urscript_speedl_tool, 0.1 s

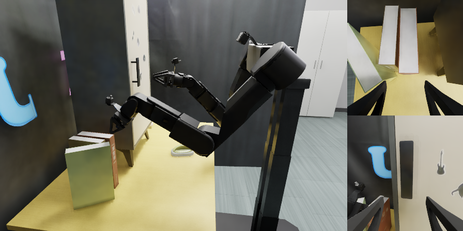R -91 197 1093, -99 -15 -6, -6 1 100, 63. L -255 386 892, -61 78 13, 23 1 97, 57. Camera 698, 0 34 94, 100 0 0

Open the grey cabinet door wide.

speedl(in_tool([0.006, -0.010, 0.008, 0.02, 0.01, -0.03]), a=5) # right
rq_move(92) # right
speedl(in_tool([0.017, 0.019, 0.004, 0.06, -0.02, 0.09]), a=5) # left
rq_move(107) # left
